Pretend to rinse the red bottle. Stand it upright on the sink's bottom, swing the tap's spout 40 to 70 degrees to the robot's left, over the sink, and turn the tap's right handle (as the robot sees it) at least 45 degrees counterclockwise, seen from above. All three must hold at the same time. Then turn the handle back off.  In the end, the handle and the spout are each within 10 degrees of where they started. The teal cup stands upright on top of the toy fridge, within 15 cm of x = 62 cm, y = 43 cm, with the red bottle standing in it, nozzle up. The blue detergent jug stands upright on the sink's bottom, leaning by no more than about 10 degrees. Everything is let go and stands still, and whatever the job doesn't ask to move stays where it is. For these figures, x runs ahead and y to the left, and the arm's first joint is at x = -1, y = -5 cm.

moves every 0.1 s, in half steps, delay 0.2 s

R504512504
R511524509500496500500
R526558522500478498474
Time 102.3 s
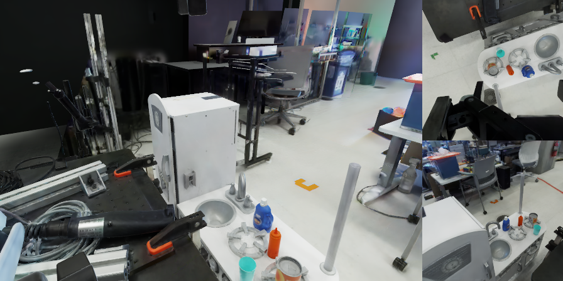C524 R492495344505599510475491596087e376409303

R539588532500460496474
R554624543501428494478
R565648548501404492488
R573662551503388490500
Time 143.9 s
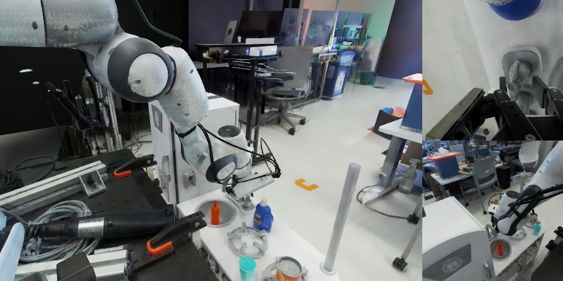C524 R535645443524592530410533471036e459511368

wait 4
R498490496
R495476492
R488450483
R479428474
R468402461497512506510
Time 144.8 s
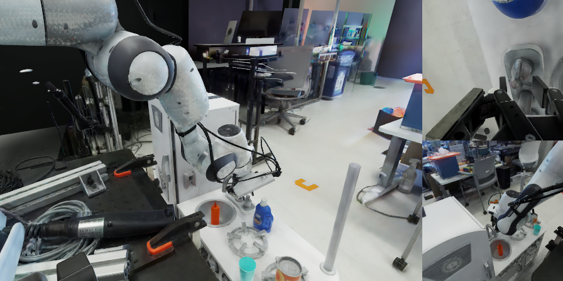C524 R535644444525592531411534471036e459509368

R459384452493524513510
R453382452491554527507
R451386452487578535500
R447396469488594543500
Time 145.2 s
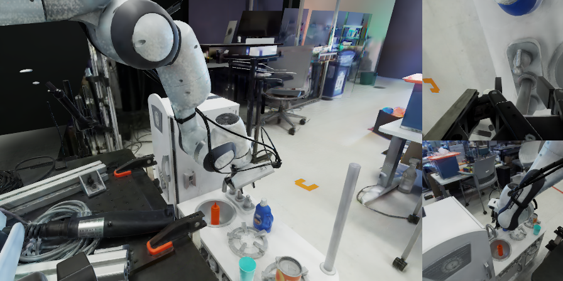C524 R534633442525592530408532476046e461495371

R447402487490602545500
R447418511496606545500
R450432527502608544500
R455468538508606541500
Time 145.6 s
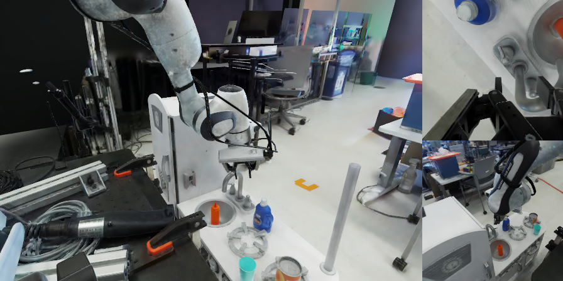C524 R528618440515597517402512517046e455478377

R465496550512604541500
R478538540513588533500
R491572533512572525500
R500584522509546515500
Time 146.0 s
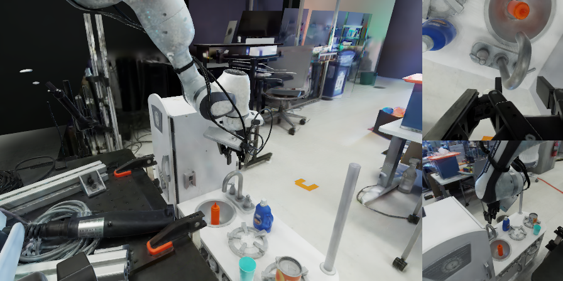C524 R521611446503599516423492563046e450473380

R504584516507528509500e520588494
R508560517505516506500
R512534519504512504500
R514516519504508502500
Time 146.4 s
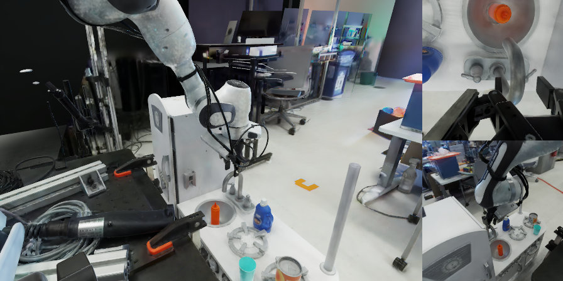C524 R518620447499598519439484578046e451480381

R512508517504506502500
R507506515504506502500
R507508511502506502500
R505510508
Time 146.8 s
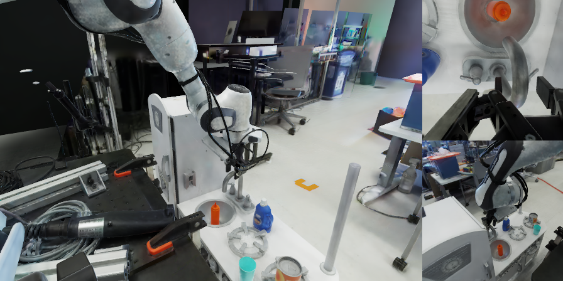C524 R519622448499598520441483579046e451483380

R502510504
R500506502
hold
hold
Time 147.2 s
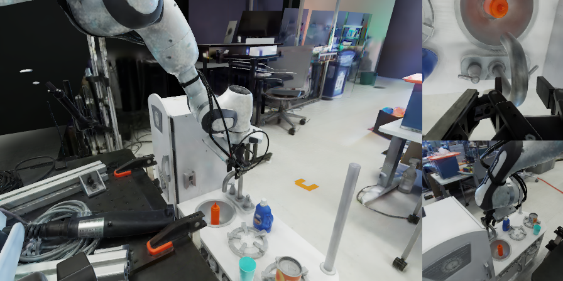C524 R520624449499598521443482580046e452485380

hold
hold
R498498496
R498498496
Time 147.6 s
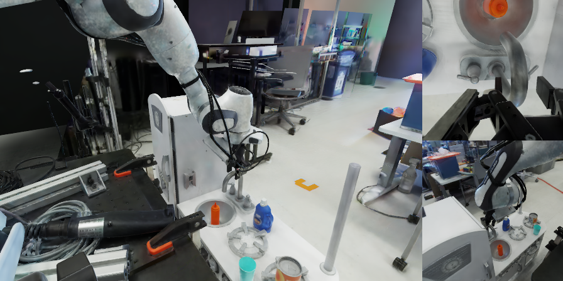C524 R520624450499598521443482580046e452486380

R498498496
R498498496
R498498496
R498498496
R498498496
R498498496
R498498496
R498498496
hold
hold
hold
R500496500
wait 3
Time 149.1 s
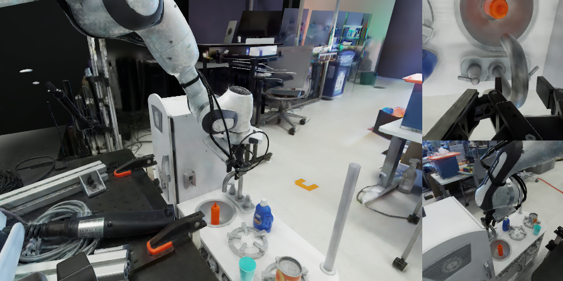C524 R520623449498598521443482580046e452485380

hold
hold
R502502502500500500481
R504502504500500500481
R504502504500500500460
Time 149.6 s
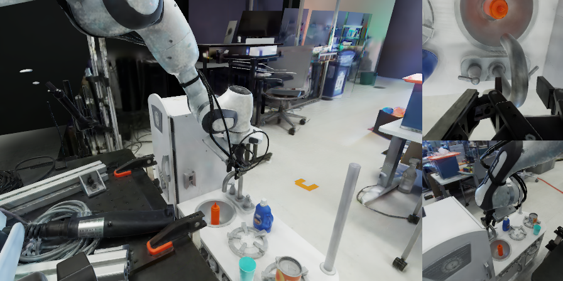C524 R520623449498598521443482580042e452485380

R504502504500500500468
R504502504500500500477
R504502504500500500479
R504502504500500500479
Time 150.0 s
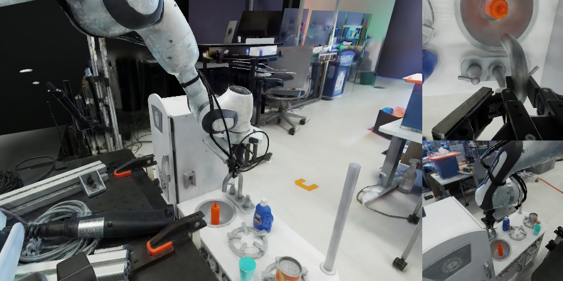C524 R520623449498598521443482580020e452485380

R504502504500500500479
R504502504
R504502504
R504502504
R504502504
R504502502502490498490
R506502497502480498490
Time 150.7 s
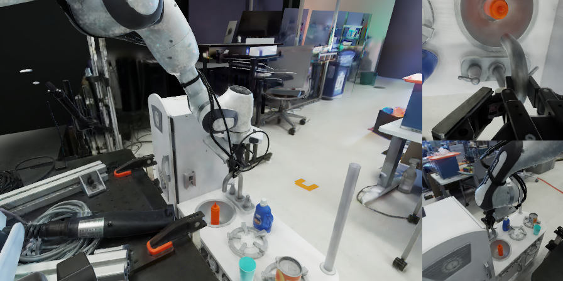C524 R520623449498598520443482580020e452485380

R510502495502466498490
R511502491502456500490
R513502491504450500490
R513502491504446500490
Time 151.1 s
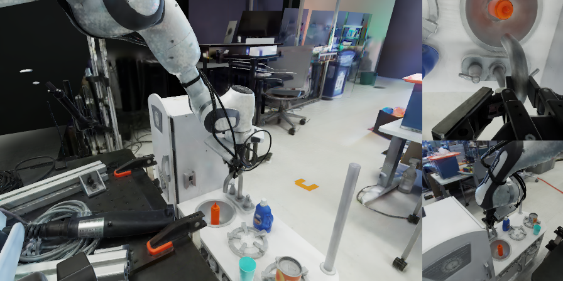C524 R520623448496598519435483574020e453486379

R515502491504446500490
R515502493504446500490
R516502494504446502490
R516502494504446502490
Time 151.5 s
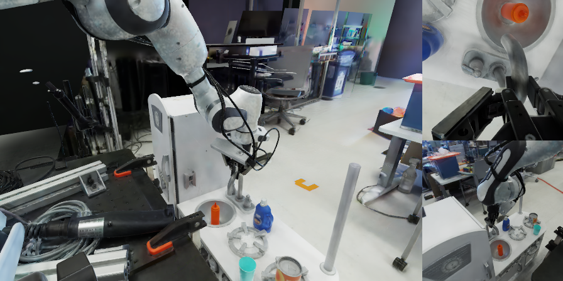C524 R523623446491598517417483553020e456488376

R516502496504446502490
R516502496504446502490
R516502498504444502490
R516502498504444502490
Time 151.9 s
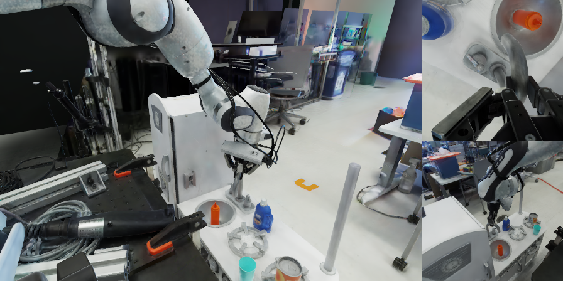C524 R525623445487598514407483532020e458491374

R514502501504452502490
R512502501504458502490
R506502503504472502490
R504502504504482504490
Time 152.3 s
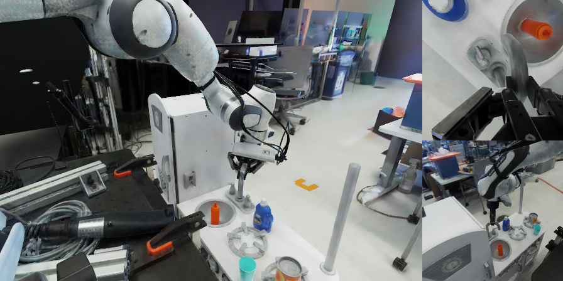C524 R527623444484598511402483509020e460496372

R500502504504490504490
R500502504504492502490
R498502504504494502490
R498502504504496502490
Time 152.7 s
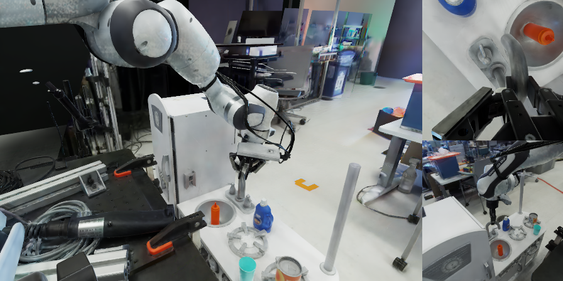C524 R528623444483598509401483501020e460499371

R498502504
R498502504
R498502504
R498502504
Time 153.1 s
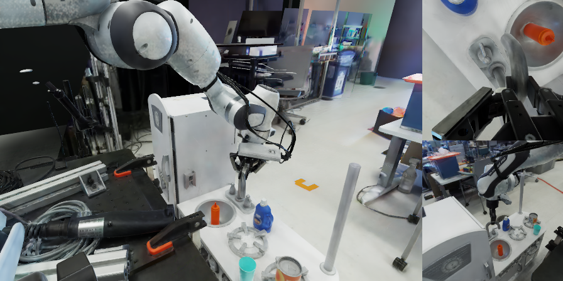C524 R528623444482598510402482499020e460500371

R498502504
R498502504
R498502504
R498502504
R498502504
R498502504
R498502504
R498502504500500500525
R498502504500500500525
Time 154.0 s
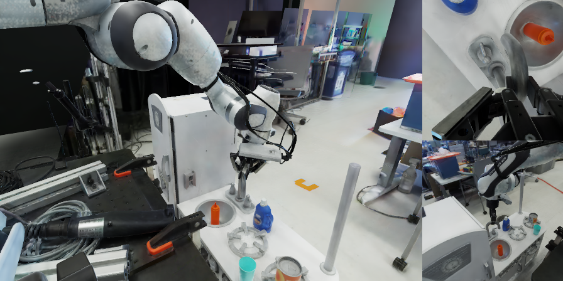C524 R528623444482598511402482498020e460500370

R498502502500500500525
R498500498500500500516
R500498496498500500507
R502496496
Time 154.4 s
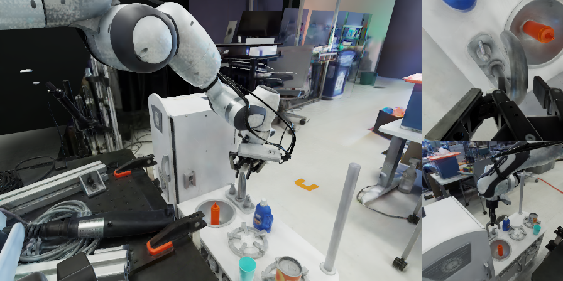C524 R528624445482598511402482498046e460501370

R502496496
R502498496
R500498496
R500498496
R500498496
R500498496
R500484496
R500472498
R494444497502496498500
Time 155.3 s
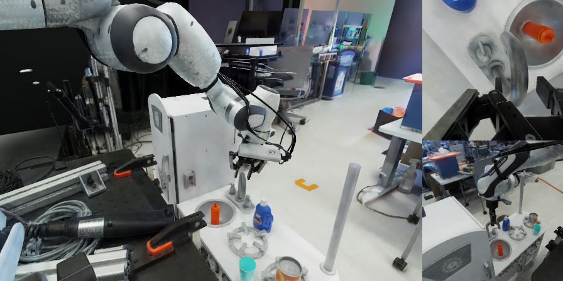C524 R528624445482598511402482498046e460500370

R485422493502492498500
R454422484503480494516
R423430473507470491516
R382474461511456489512
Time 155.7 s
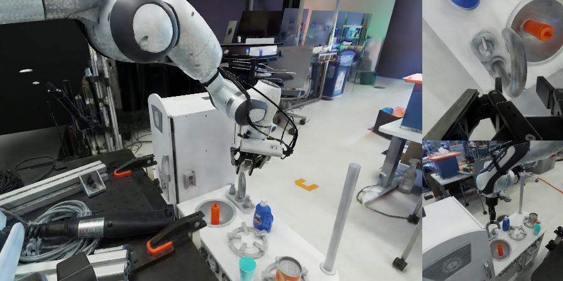C524 R529617446483598512401484495050e460492371

R349510450513446489500
R346560444517440488500
R356594445519436488500
R397622456519442490500
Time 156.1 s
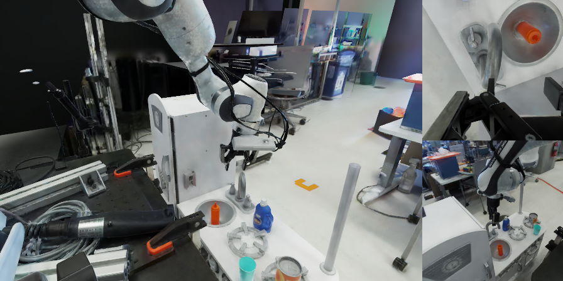C524 R518616444487598514403490476062e460480372

R439640472519450492500
R475632488516468494500
R494624505514482495500
R506606518512492495500
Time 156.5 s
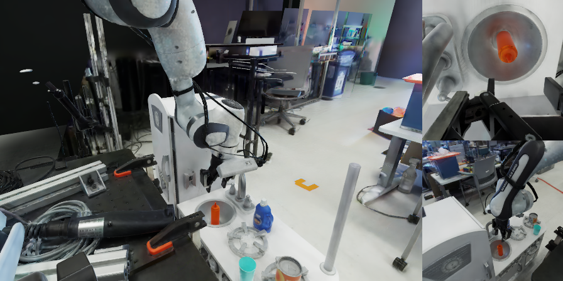C524 R502634437486598516414495450062e461483371

R509594527510496495500
R507576529510496495500
R507564527508496497500
R504542524508496497500
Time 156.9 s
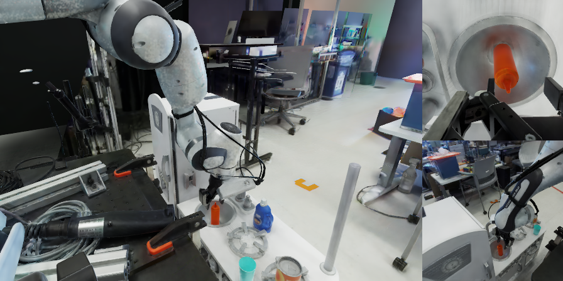C524 R502651435486597517416497446062e462499369

R502524522506498497500
R500510520506498499500
R498504518
R496502516
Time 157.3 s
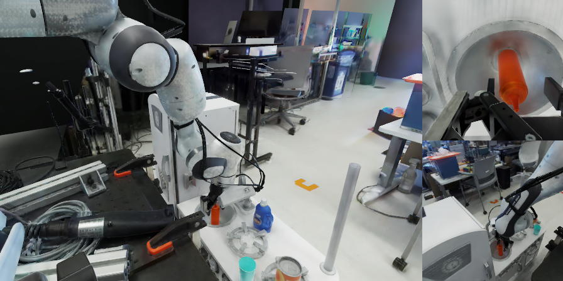C524 R503656436486597518416498446062e460506369

R495502515
R495502511
R497502506
hold
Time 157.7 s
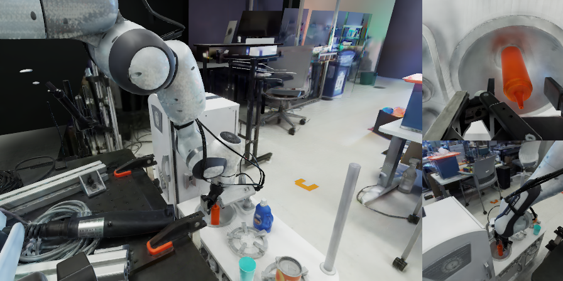C524 R503656437487597520416499446062e460507369

hold
hold
hold
hold
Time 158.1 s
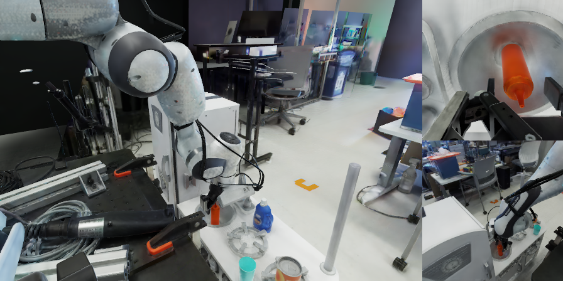C524 R502657438486597520416500445062e460507368

hold
hold
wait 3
R500500498498500498460
R500500498498500498460
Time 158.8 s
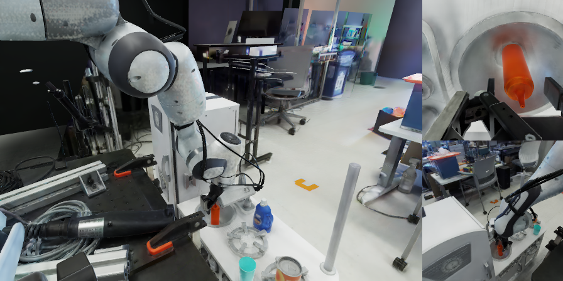C524 R502657438486597521416500445062e460507368

R500500498498500498460
R500500498498500498460
R500500498498500498462
R500500498498500498467
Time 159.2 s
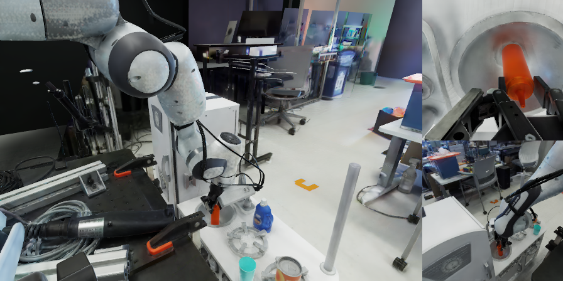C524 R502657438486597521416500445036e460507368

R500500498498500498467
R500500498498500500467
hold
hold
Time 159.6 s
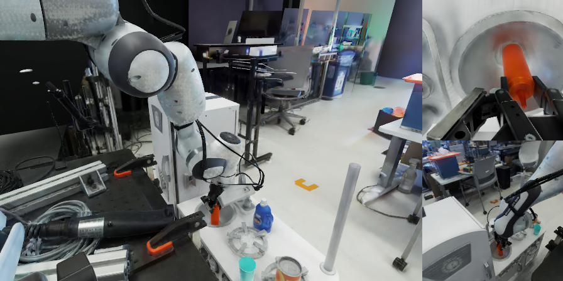C524 R502657438486597520417500445033e460507368

hold
hold
R500486496
R500472496
R503436488500498500490
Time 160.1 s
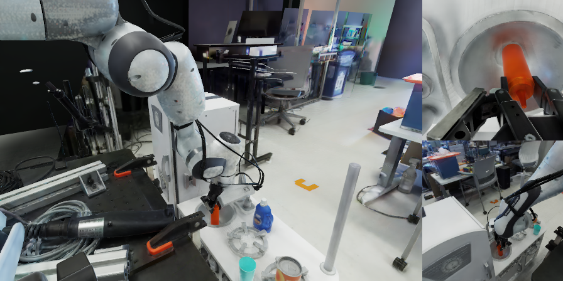C524 R502657438486597520417500445033e460507369

R504402482
R512370455500492500490
R515352424500488502490
R521354383500482502490
